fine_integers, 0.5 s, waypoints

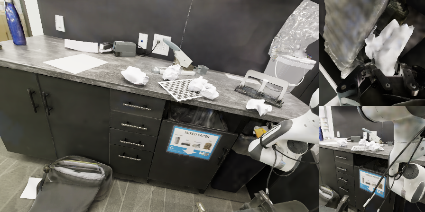R 595 -516 -139, 71 -56 -43, 65 29 70, 48. Camera 32 367 358, 82 -24 -52, -18 -97 18
59463,-51572,-13950,14143,14316,1348,4757

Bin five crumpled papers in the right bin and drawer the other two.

62622,-53826,-14904,13801,13711,1473,754
